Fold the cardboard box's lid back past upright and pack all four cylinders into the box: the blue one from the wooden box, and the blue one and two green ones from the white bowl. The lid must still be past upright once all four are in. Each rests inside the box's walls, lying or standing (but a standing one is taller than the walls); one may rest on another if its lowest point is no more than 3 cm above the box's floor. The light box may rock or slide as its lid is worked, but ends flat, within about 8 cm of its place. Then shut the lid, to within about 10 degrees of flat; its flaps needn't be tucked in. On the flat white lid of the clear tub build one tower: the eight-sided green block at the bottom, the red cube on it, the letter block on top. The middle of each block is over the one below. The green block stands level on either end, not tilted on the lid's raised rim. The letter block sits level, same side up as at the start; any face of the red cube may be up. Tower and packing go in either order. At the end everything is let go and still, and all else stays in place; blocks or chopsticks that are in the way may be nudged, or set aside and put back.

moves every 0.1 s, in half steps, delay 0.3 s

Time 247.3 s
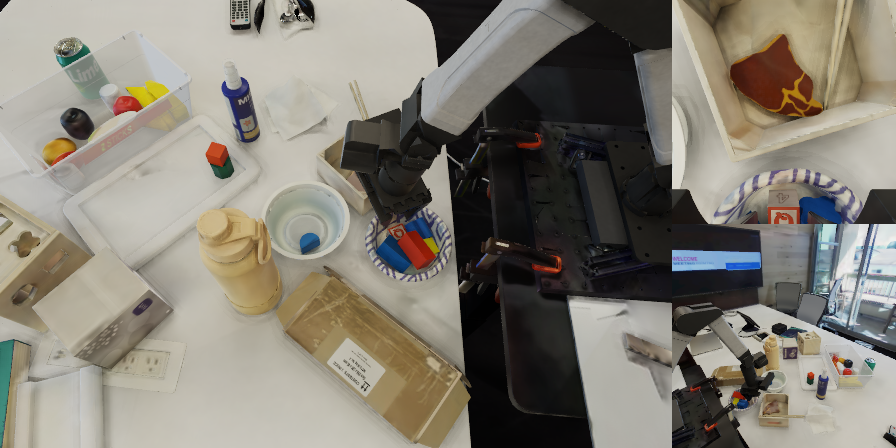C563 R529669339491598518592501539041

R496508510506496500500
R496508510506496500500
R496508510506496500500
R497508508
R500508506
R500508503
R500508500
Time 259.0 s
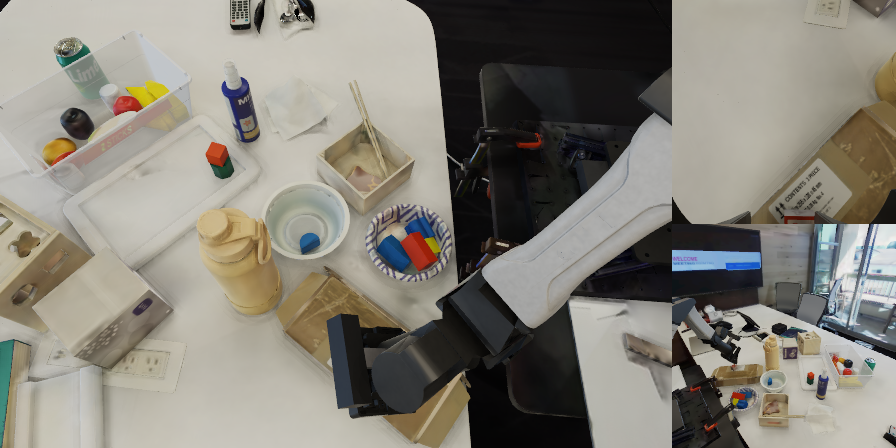C563 R509660272438577487488506599052

R513512530508506503500
R513518527508504500500
R516524527507504499500
R517530525506504497500
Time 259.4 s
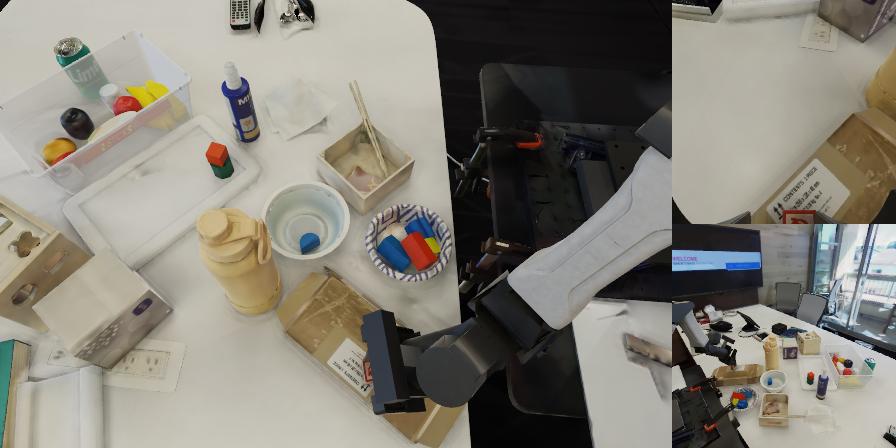C563 R510660273426566488488505599052

R518530527506504497500
R521532527507504496500
R524532527507502493500
R527532527507502490500
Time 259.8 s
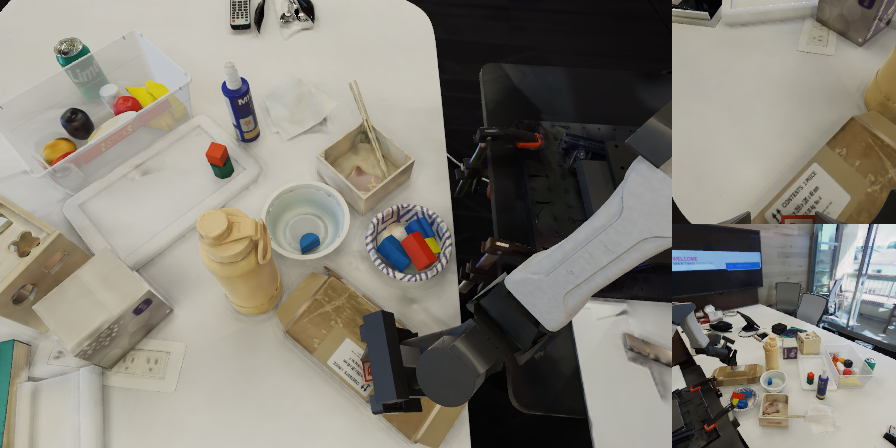C563 R509661273425565488489505599052

R530530527507502490500
R530530527507502490500
R530530527507502490500
R530530527507502490500
